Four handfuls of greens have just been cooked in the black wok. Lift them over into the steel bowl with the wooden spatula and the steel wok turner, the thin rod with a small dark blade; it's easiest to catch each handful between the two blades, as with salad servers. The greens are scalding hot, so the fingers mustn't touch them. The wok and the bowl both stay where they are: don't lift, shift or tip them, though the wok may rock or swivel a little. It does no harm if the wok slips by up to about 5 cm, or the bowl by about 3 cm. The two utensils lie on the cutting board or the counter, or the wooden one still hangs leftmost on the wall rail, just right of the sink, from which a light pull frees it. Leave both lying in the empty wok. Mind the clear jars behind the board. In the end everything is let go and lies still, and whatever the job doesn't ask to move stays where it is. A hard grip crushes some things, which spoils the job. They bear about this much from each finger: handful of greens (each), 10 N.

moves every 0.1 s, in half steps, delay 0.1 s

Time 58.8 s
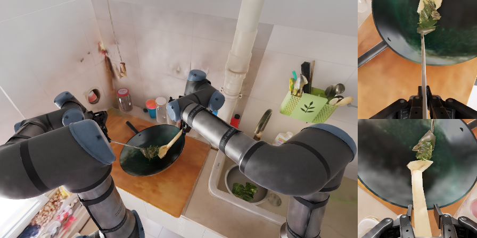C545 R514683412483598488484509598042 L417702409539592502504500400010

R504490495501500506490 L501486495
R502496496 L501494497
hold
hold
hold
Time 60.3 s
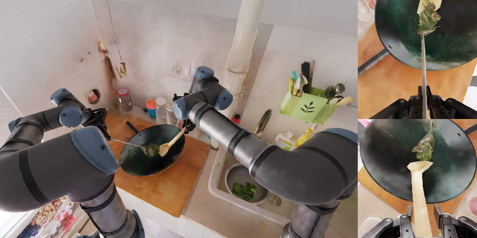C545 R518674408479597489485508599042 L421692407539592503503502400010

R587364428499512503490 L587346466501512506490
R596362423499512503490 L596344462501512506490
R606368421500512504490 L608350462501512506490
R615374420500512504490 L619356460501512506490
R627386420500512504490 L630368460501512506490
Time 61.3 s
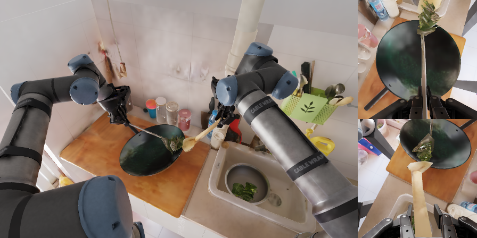C545 R554639385474596493497507600042 L457653396534594500490503400010

R672484428499512503490 L679464470501512506490
R674500431499512503490 L683482473503512505490
R675522438500512504490 L682502480503512505490
R674540443500512504490 L683522484503512505490
R671558450500510504490 L679542489500512504490
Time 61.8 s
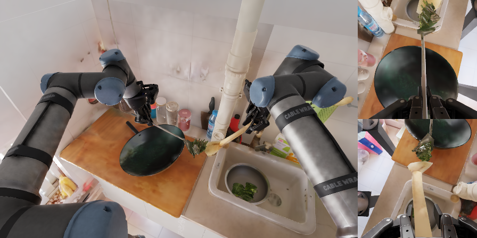C545 R577638376472596494503507600042 L481649392531595498485503401010

R667572454499510503490 L678558492500510504490
R662588462499510503490 L671574496500510504490
R658600467499510503490 L668588498500510504490
R652612473499510503490 L661602502502508503490
R645622477499508503490 L655612504502508503490
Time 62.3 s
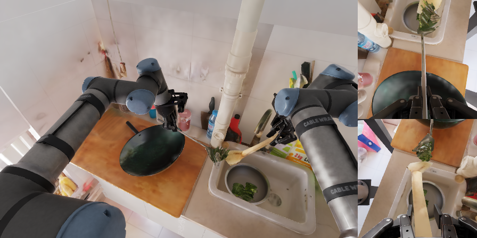C545 R602649370470595496509507599042 L507658391529596497479503402010

R639632483499508503490 L648622508502508503490
R634638486499508503490 L643628511500508504490
R628644490499508503490 L635636514500508504490
R622650493499506503490 L630640517500506504490
R617654496499506503490 L624646518502506503490
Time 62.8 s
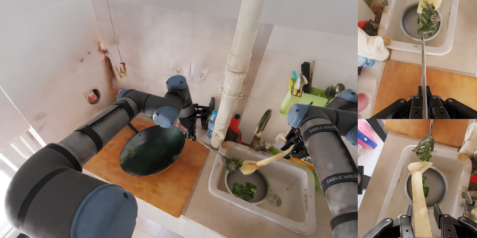C545 R625671367468595497513507599042 L531678393527596496475503403010

R612658499 L619650521501506502490
R603658500499506503490 L610652522501506502490
R595658503 L602652522
R577646502 L581640518
R558636502 L563628515
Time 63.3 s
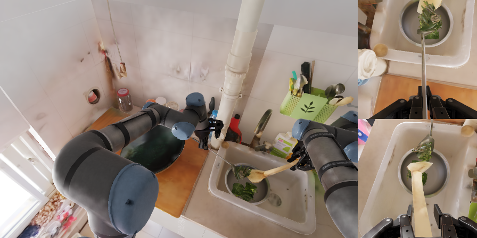C545 R640694368467594498516507599042 L547700396526596496472503404010

R538610500499502498490 L541604510502502503490
R521588499 L525582506
R511554498498502492490 L514548501502502508490
R504526500496500490490 L509520499503500512490
R500502500494500487490 L506496499505500516490
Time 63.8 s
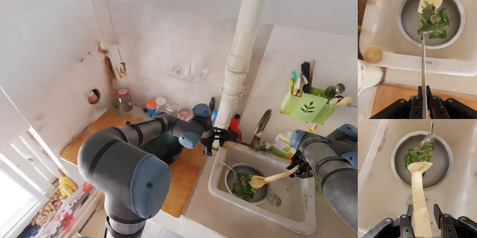C545 R645707368468595499517507598042 L552713397524597496471503404010

R497486502495500484490 L507478500506500517490
R497476502495500484490 L507468500506500517490
R496470500495500484490 L507464500506500517490
R496474500496500486490 L504468500505500516490
R496478500495500489490 L504472500503500512490
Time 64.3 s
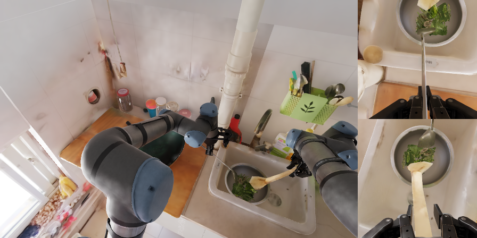C545 R644705368475597496517508598042 L553709397515599499471503404010

R498484501498500492490 L503480501502500508490
R498490501 L503486501
R501494502 L503490501
R501496502 L503494501
L503496501
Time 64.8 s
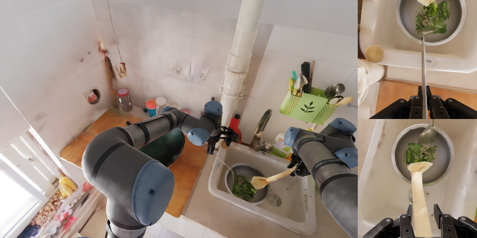C545 R644703368478598495518509598042 L553707397512599499471503404010

L501496502
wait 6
R502490499 L498490501
R506478499 L494478501
R494450494 L474452511
R485424491501502502490 L457430522500502496490
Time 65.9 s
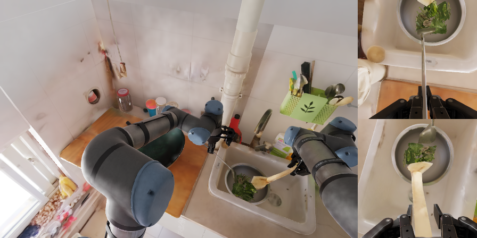C545 R644702368479598495518509598042 L553706397512599500471503404010

R449400486500506504490 L422412538498502489490
R414384482500510504490 L394402553495504484490
R381376481501512506490 L368396564495504480490
R356372480501514506490 L350396568494504475490
R343370481501514506490 L338398569493504474490
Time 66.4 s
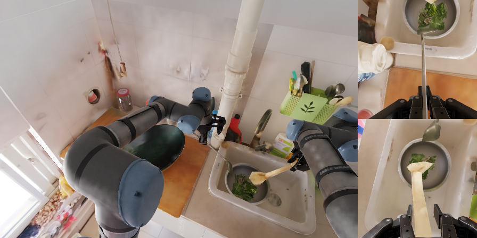C545 R636687366477597496521509597042 L541693403518598498470504405010

R335370483502514508490 L331398568492504472490
R330372487501516509490 L325398562494504471490
R327374489501516509490 L323398559493504469490
R324378492501516509490 L320400554495504468490
R322382496501518509490 L315404550494504466490
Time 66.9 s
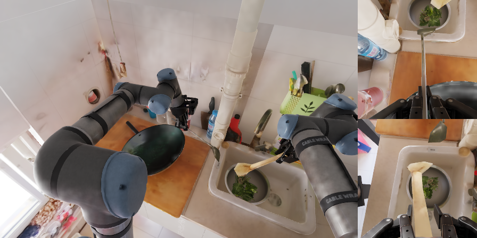C545 R608666364473596499529509595042 L513676414533594494468505405010

R318388501501518509490 L310416541494506466490
R314394506502518511490 L304428536493506465490
R308406512502518511490 L301454528491506463490
R304416517502520511490 L297476521491506463490
R299436524502520511490 L305518514491504463490
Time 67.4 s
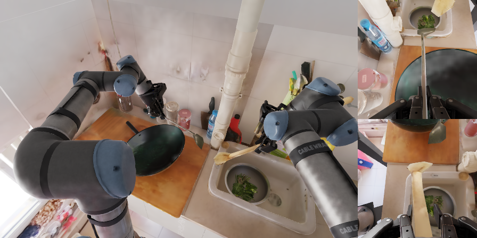C545 R583651365469595502536510593042 L487666420547588489466507406010

R295450529502520511490 L311554510491504463490
R293476533502520511490 L329596508494504466490
R292498536502520511490 L346628505493504469490
R296528538502520511490 L368656506493504474490
R299554536502518511490 L387674506494504475490
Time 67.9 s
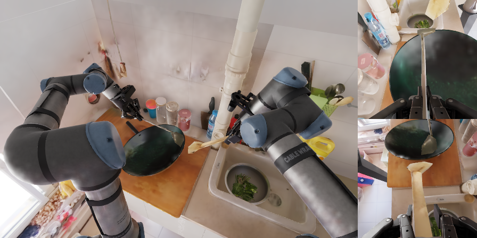C545 R550645371464593507546511588042 L458676422562577485465510407010

R308578535501518509490 L405682506495502480490
R314596534502516508490 L421686509497502483490
R324614530501514506490 L440666506497500488490
R330628529501514506490 L458648504496500490490
R339640524501512506490 L475620501499500494490
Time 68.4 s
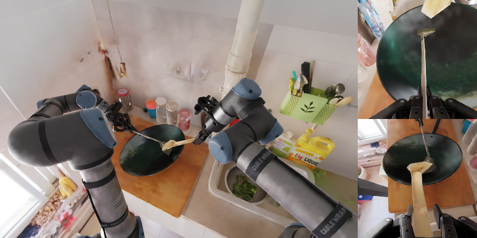C545 R522658376460591512553512584042 L445702423569570482465511407010

R345648522501512506490 L487598501
R357650519501510506490 L493574500
R368650515500510504490 L497556499
R397636511500508504490 L499536498
R423622507 L499524498
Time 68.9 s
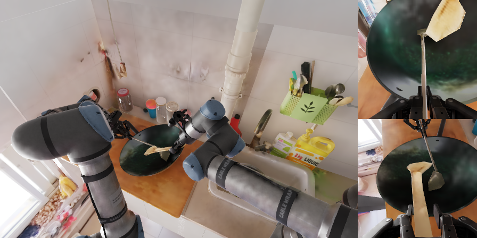C545 R502677379458590514557513581042 L443713423570569482465511407010

R453602503 L499514498497500499521
R472586501 L499510498497500499521
R486568499 L500508500497500499521
R495552499 L500506500500500500521
R497536499 L500494500500500500509
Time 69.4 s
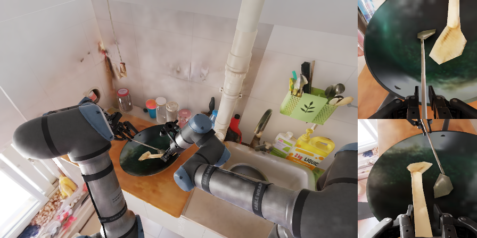C545 R494693380458589515558514580042 L443716423570569482465511407031

R500522500 L500484500
R500514500499500498521 L500458500
R502508499499500498521 L500434500
R502506499499500498521 L500438500
R502504499500500500521 L500452500
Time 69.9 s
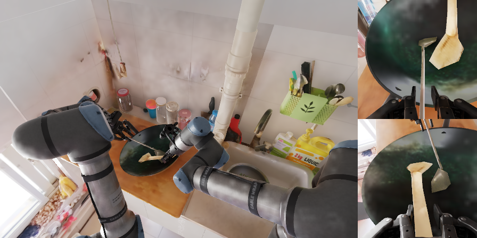C545 R494695380458589515558514580042 L443712423570569481465511407030

R500504500500500500521 L500468500
R500502500500500500505 L500480500
L500488500
L500492500
L500496500
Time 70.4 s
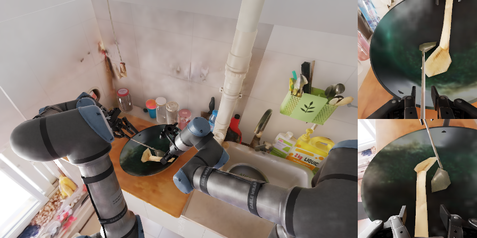C545 R494695380458589515558514580063 L443707423570569482465511407030

hold
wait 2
L500464500
L500426500
R500492500 L500386500
R500482500 L500360500
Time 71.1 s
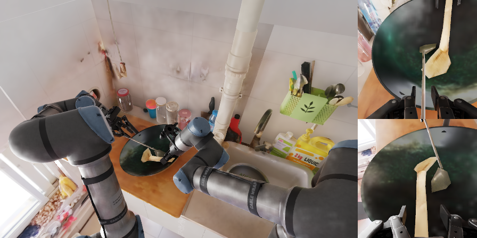C545 R494695380458589515558514580063 L443702423570569482465511407030

R500456500 L500368500
R500430500 L500384500
R502396499 L500420500
R503370498 L500450500
R516352495 L500474500
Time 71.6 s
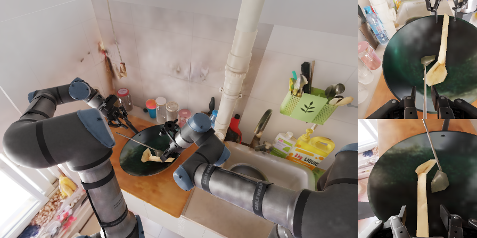C545 R494687380458590515558514580063 L443685423570569482465511407030

R525342492 L500488500
R533360489 L500494500
R535382488
R527418491
R519448493 L500504500
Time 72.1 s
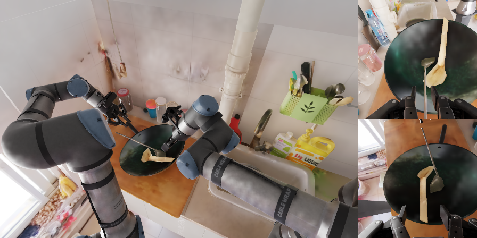C545 R497667379458590515558514580063 L443683423570569482465511407030

R511472495 L500506500
R506484499 L500506500
R504492500 L500506500
R503494501 L500504500
R501496502
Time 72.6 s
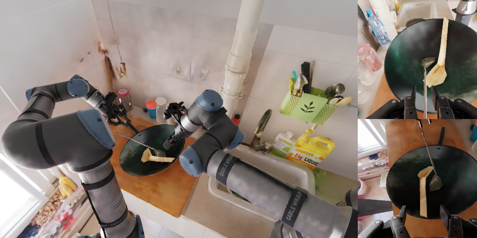C545 R499663378458590515558514580063 L443683423570569482465511407030

hold
hold
hold
hold
hold
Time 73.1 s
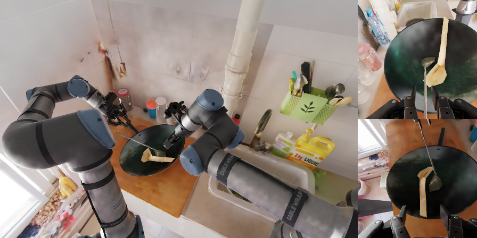C545 R499663378458589515558514580063 L443683423570569482465511407030

hold
hold
hold
hold
hold
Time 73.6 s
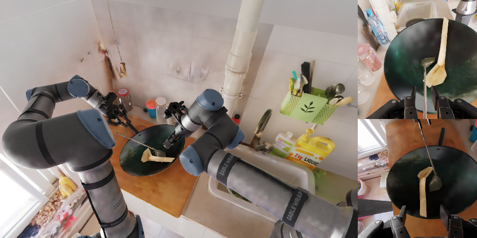C545 R499663378458589515558514580063 L443683423570569482465511407030

hold
hold
hold
hold
hold
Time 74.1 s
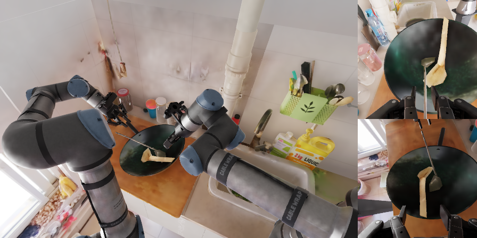C545 R499663378458589515558514580063 L443683423570569482465511407030

done
